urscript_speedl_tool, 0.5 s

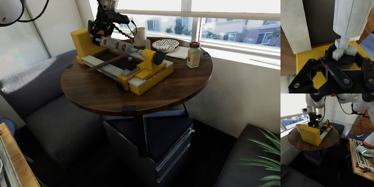R -253 256 835, -48 87 6, -67 -32 -67, 63. Camera 370, -7 60 79, 99 11 0

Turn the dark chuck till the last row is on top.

speedl(in_tool([0.006, 0.009, 0.002, 0.06, 0.03, -0.02]), a=5)
rq_move(0)
